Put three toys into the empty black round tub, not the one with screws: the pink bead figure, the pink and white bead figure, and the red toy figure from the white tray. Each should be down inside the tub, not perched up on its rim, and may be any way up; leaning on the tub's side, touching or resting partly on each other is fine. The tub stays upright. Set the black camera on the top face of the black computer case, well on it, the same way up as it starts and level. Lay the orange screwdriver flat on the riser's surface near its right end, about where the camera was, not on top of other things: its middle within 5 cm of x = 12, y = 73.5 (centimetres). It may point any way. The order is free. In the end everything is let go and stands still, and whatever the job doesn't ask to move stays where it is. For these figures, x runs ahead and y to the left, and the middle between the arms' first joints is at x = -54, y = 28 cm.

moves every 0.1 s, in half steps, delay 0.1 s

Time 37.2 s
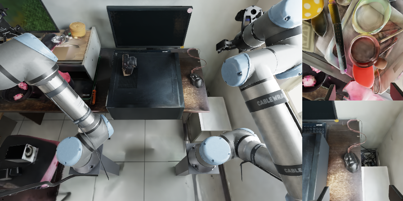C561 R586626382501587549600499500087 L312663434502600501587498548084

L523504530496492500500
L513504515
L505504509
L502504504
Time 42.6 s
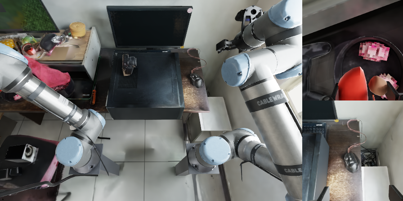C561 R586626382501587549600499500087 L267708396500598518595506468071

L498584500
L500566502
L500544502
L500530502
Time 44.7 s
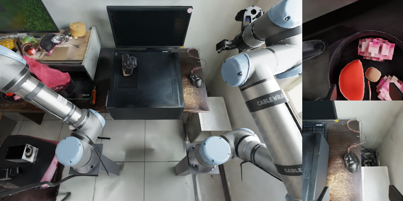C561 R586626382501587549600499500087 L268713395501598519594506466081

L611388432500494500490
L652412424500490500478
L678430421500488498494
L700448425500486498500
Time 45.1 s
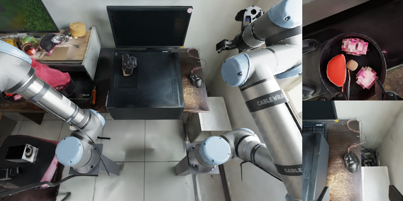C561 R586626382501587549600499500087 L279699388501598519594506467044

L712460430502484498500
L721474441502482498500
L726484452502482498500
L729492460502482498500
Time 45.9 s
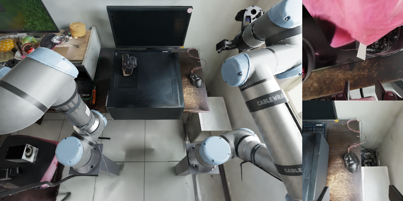C561 R586626382501587549600499500087 L332692375500598519598504480044

L732502468502480496500
L732504468502480496500
L730504466502480496500
L730512474500480496500
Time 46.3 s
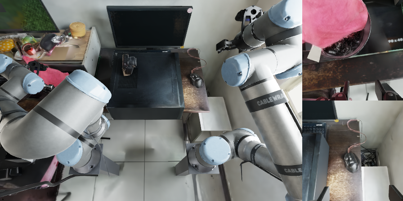C561 R586626382501587549600499500087 L360692371499598520599503488044

L729520480500480498500
L713542503500480498500
L697564523500480498500
L652582547502482498500
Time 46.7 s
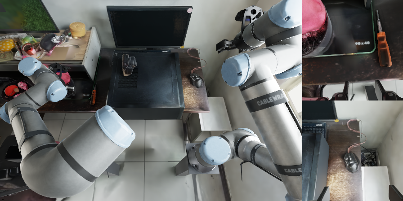C561 R586626382501587549600499500087 L387695370499598520600502496044

L612596563502484498500
L570586561502488498500
L541574552500492498500
L523550536
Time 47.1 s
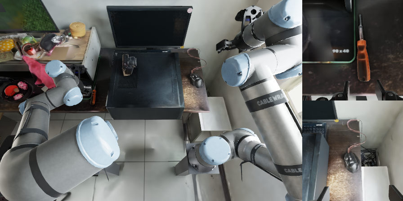C561 R586626382501587549600499500087 L402705376499598521600501502044

L512530521
L505516511
L504508504
L502504502
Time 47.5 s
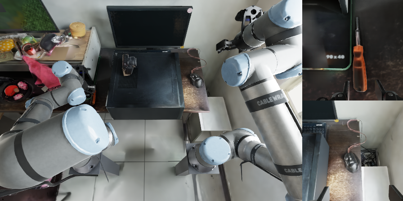C561 R586626382501587549600499500087 L404709380499598520600500503044

hold
hold
hold
hold
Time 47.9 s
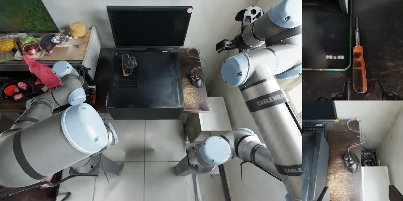C561 R586626382501587549600499500087 L404710380499598520600500504044

hold
L500512502
L498524504
L497556512
L496586518
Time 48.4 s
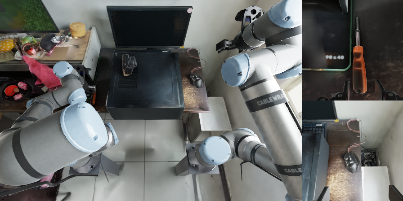C561 R586626382501587549600499500087 L404711380499598520600501504044

L496600520
L498604522
L498590518
L499574514
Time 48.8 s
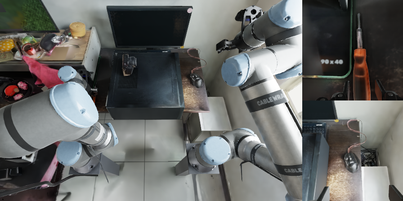C561 R586626382501587549600499500087 L403722383499598520600501504044

L499552510
L499534506
L500520504
L500512502
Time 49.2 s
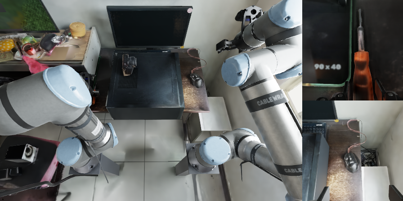C561 R586626382501587549600499500087 L403729384499598520600501504044

L500506502500500500460
L500504502500500500460
L500502500500500500460
hold
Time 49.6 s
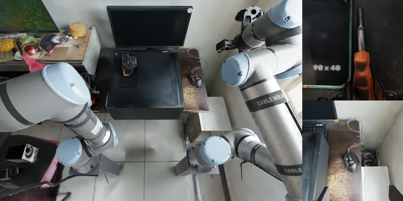C561 R586626382501587549600499500087 L403730384499598520600501504036

L500500500500500500472
L500500500500500500474
L500500500500500500474
L500488498500500500474
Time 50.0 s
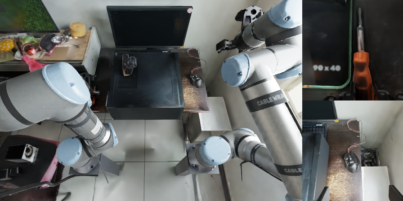C561 R586626382501587549600499500087 L403730384499598521600501504026

L500478496
L501442490
L499410486
L500366482
L500330480
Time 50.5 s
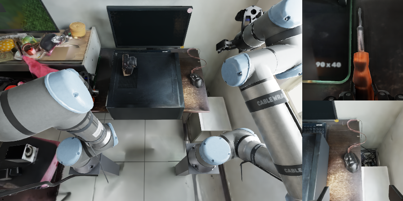C561 R586626382501587549600499500087 L404725383499598520600500504026

L502304480
L502286482
L499278492
L494274503
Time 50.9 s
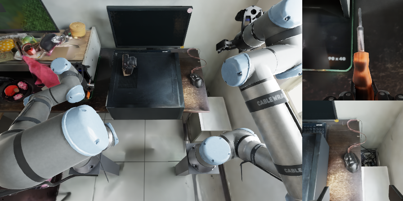C561 R586626382501587549600499500087 L403703381499598520600500504026

L480298540502498500490
L469322573502494500490
L450370618502486500490
L437410655500478500490
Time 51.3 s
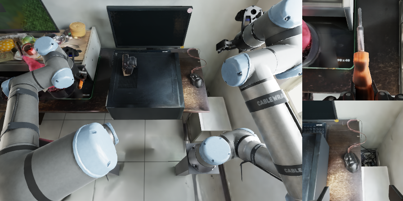C561 R586626382501587549600499500087 L401679385498598521600500505026

L426448682500472502490
L420472699500468502490
L417488709500466502490
L415496713500464500490
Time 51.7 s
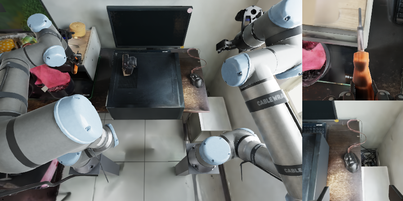C561 R586626382501587549600499500087 L393671405496598520599501516026

L418500703502468500490
L423504693502472500490
L436524659502480500490
L450542626500486500490
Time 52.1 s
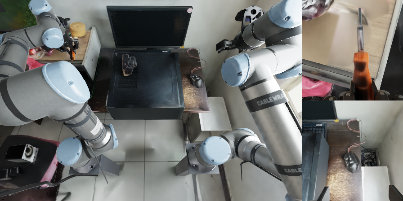C561 R586626382501587549600499500087 L383671429493598519596501529026

L466558583500490500490
L479568550
L489564527
L495556514
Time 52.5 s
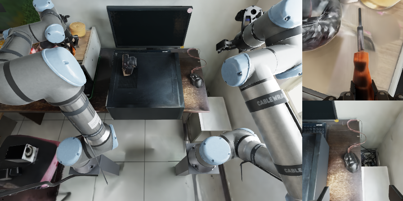C561 R586626382501587549600499500087 L378677441492598519594501534026

L499544506
L500530502
L500518502
L500510500
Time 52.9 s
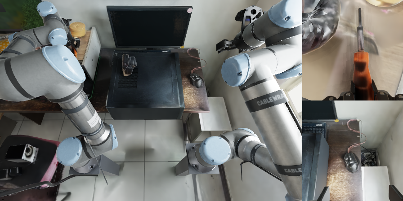C561 R586626382501587549600499500087 L378683443492598519594501534026

L500504500
hold
hold
hold
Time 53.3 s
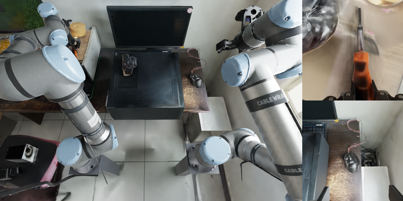C561 R586626382501587549600499500087 L378684443492598519594501534026

L500500500500500500518
L500500500500500500518
L500492498500500500518
L502482496500500500518
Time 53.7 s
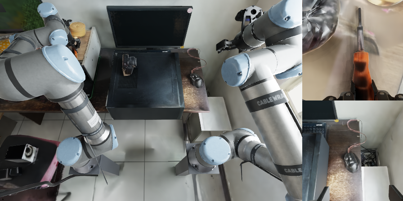C561 R586626382501587549600499500087 L378684443492598519594501534029

L503456490500500500511
L505430486
L508396483
L508372477
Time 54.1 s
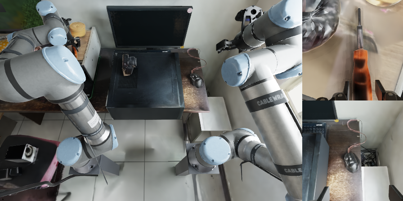C561 R586626382501587549600499500087 L378680442492598519594501534044

L508368475
L508370475
L506394480
L506416484
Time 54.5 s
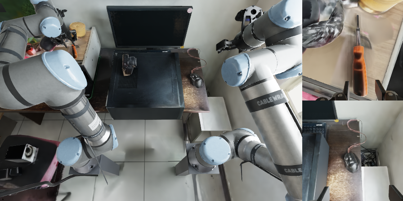C561 R586626382501587549600499500087 L379666439492598519594501534044

L503444490
L501464494
L500478496
L500486498
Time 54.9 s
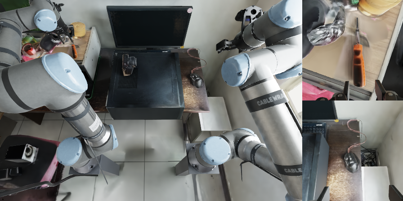C561 R586626382501587549600499500087 L380658437492598519594501534044

L500490500
L500496500
hold
hold
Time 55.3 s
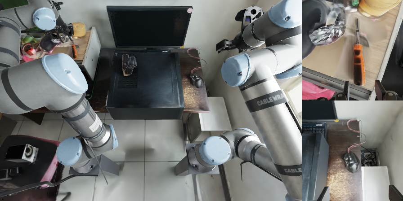C561 R586626382501587549600499500087 L380656437492598519594501534044

hold
hold
hold
hold
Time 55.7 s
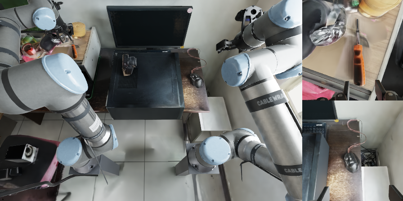C561 R586626382501587549600499500087 L380656437492598519594501534044

hold
hold
hold
hold
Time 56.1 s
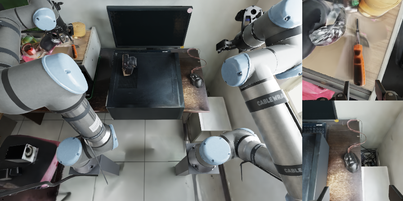C561 R586626382501587549600499500087 L380657437492598519594501534044

hold
hold
hold
hold
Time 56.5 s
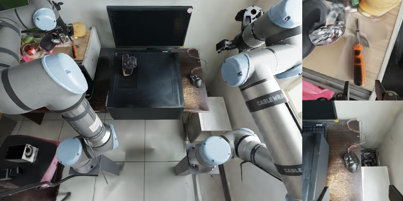C561 R586626382501587549600499500087 L380657437492598519594501534044

done
